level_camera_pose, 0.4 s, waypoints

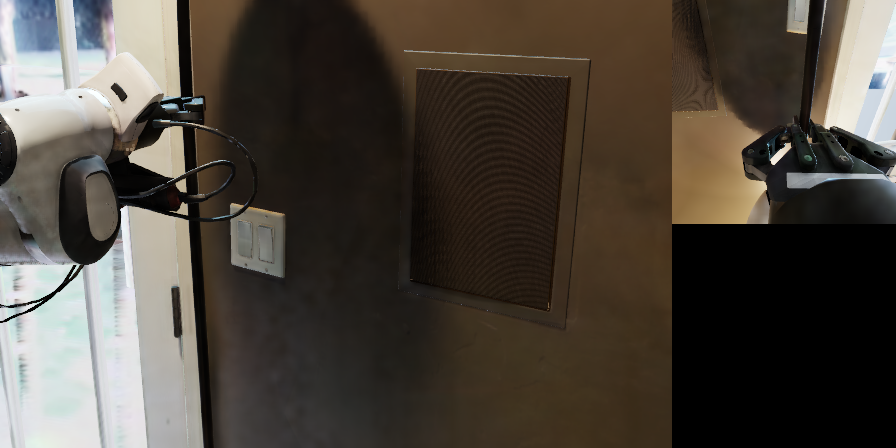R -193 146 1027, 38 0 92, -92 1 38, 18. Camera 1591, 0 29 96, 100 0 0
R452537507538500592408501538018

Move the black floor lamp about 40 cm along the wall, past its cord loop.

R456542505542500591409500542000
